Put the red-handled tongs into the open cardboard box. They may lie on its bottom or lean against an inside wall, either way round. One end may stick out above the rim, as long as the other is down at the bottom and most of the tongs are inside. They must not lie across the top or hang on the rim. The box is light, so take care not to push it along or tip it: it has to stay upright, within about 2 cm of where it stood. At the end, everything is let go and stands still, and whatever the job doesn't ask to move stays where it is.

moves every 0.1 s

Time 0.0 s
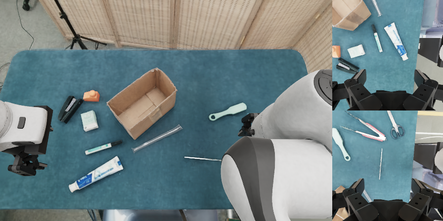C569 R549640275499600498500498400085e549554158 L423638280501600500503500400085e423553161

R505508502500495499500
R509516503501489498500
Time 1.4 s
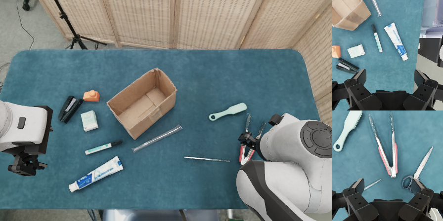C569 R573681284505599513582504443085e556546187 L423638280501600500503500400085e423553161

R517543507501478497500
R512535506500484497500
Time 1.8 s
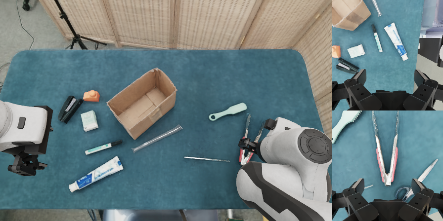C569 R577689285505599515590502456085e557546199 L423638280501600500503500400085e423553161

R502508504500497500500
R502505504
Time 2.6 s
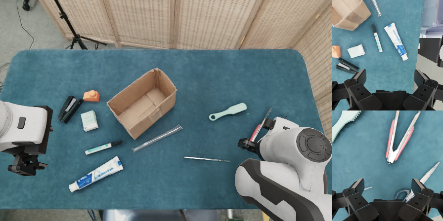C569 R577691286505599515591502458085e557547202 L423638280501600500503500400085e423553161

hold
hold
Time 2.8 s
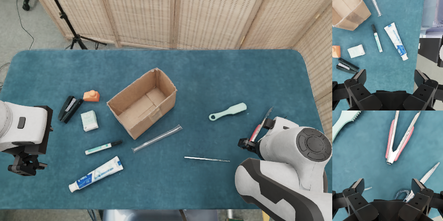C569 R577691286505599515591502458085e557547203 L423638280501600500503500400085e423553161

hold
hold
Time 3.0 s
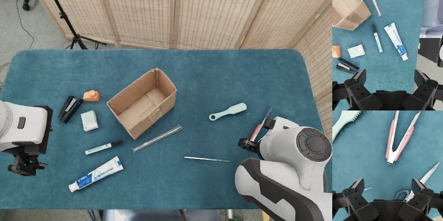C569 R577691286505599515591502458085e557547203 L423638280501600500503500400085e423553161

R505500507500504500489
R511501514500509499489
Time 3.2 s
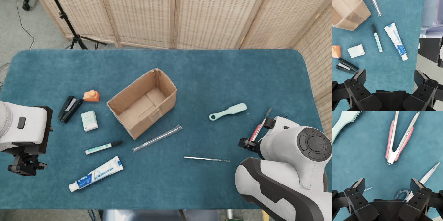C569 R578691286505599515590502457078e557547203 L423638280501600500503500400085e423553161

R520504525500515499492
R527509534500519498500
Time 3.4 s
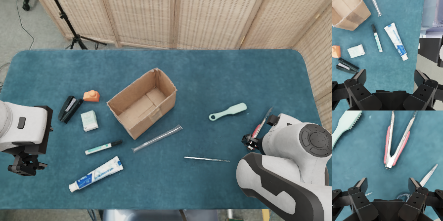C569 R581691289506599516587503451074e557547206 L423638280501600500503500400085e423553161

R531518538499521498500
R531526540498521497500
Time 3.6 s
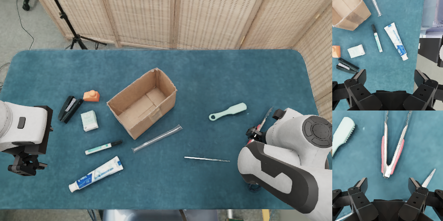C569 R585692294507599516582503443074e556548213 L423638280501600500503500400085e423553161

R527537535498518497500
R522544531498514497500
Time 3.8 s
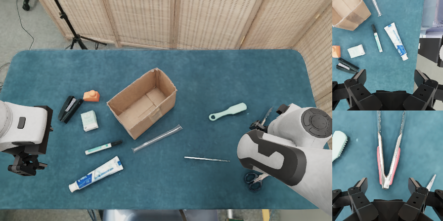C569 R589696299510598515576502435074e554551222 L423638280501600500503500400085e423553161

R515547523498509498500
R512546515498506499500
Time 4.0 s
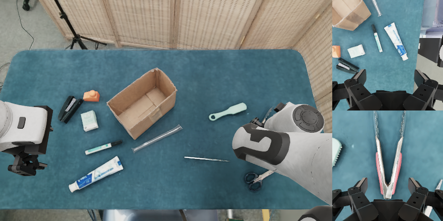C569 R591702302512598513573501432074e553555231 L423638280501600500503500400085e423553161

R510538510499503499500
R509530508
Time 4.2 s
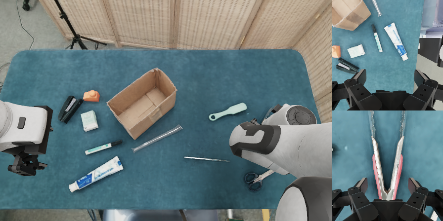C569 R592708303513598512572499431074e553558237 L423638280501600500503500400085e423553161

R506519507
R503511506
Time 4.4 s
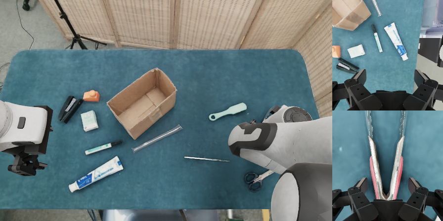C569 R593711304513598512572498431074e554560240 L423638280501600500503500400085e423553161

R501505505501500501460
R500501505501500502460
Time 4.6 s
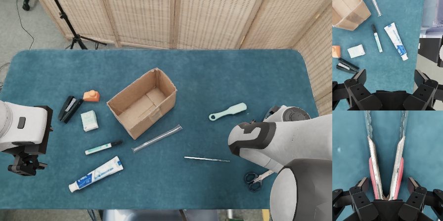C569 R593712304513598512572498431066e554561241 L423638280501600500503500400085e423553161

R500500504501501502460
R500499503501501501460
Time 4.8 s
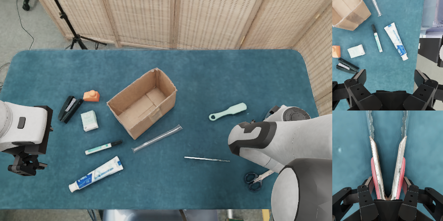C569 R593712304513598512572499431048e555561241 L423638280501600500503500400085e423553161

R500499503500501501460
R500499502500500501460
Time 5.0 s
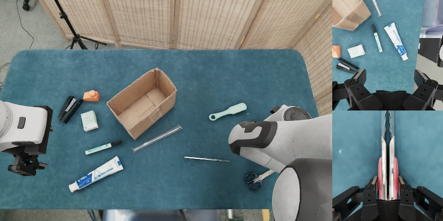C569 R593712305513598512572499431034e555561241 L423638280501600500503500400085e423553161

R499500501500500501466
R499500500500500501467
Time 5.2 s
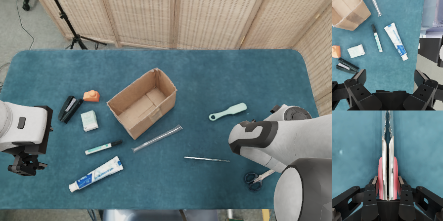C569 R593712305513598513572500430033e556561241 L423638280501600500503500400085e423553161

R499500499500500501467
R499500499499500500467
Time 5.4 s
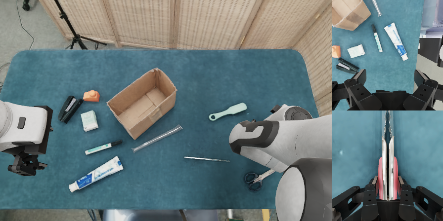C569 R593712305512598513572500430033e556561241 L423638280501600500503500400085e423553161

hold
R499500498
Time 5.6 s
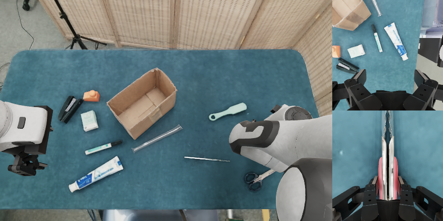C569 R593712305512598513572500430033e556561241 L423638280501600500503500400085e423553161

R499500498
R499500498
R499500498
R499500498
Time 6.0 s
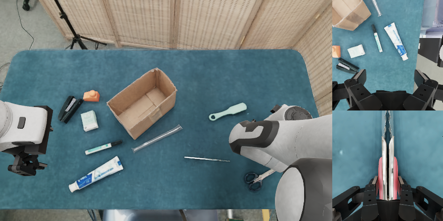C569 R593712305512598512572500430033e556561241 L423638280501600500503500400085e423553161

hold
hold
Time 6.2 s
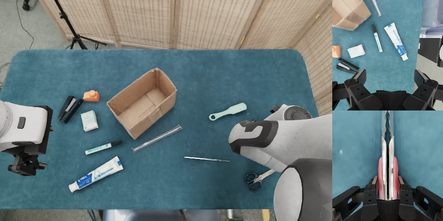C569 R593712305512598512572499430033e555561241 L423638280501600500503500400085e423553161

hold
hold
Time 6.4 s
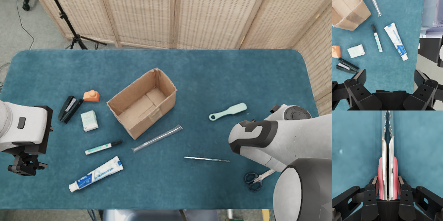C569 R593712305512599512572499431033e555561241 L423638280501600500503500400085e423553161

hold
R497487500499502501490
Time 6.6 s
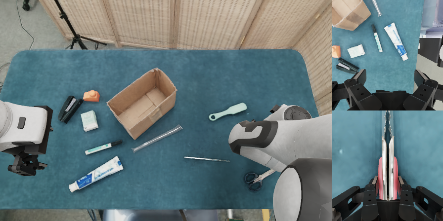C569 R593712305512599512572499431033e555561241 L423638280501600500503500400085e423553161

R495473501499503502490
R485455504497508505490
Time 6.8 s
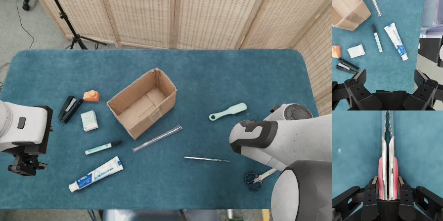C569 R593710304512599509571498429033e554560240 L423638280501600500503500400085e423553161

R476439509496511507490
R460426515495517511490
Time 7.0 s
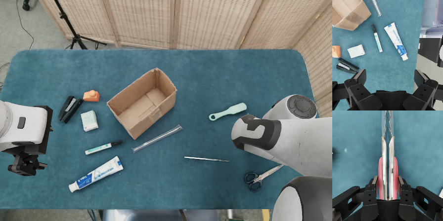C569 R590704305509599504566497425033e552556234 L423638280501600500503500400085e423553161

R448420519494522514490
R437423522494526515490
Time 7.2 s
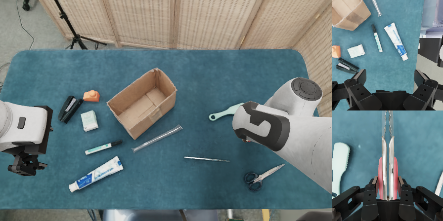C569 R582693307503600499557497418033e551553227 L423638280501600500503500400085e423553161

R432428523494527516490
R427437525495528516490
